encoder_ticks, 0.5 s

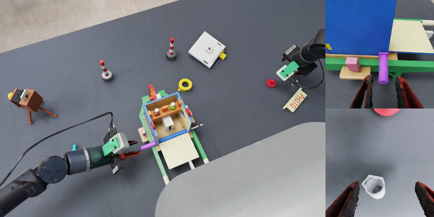R joints 19 109 -82 -33 -66 -68, 432 -565 61, 24 -25 -94, 94 29 17, 59. L joints -11 130 -68 -25 27 63, 359 85 104, -2 -87 -48, -100 3 0, 24. Camera 169 79 783, 37 -16 -91, -40 -92 0
2268,3290,1116,1672,1295,1277,59,1923,3532,1272,1768,2358,2761,24

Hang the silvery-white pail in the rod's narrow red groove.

2266,3311,1033,1660,1264,1063,59,1923,3532,1272,1768,2358,2761,25
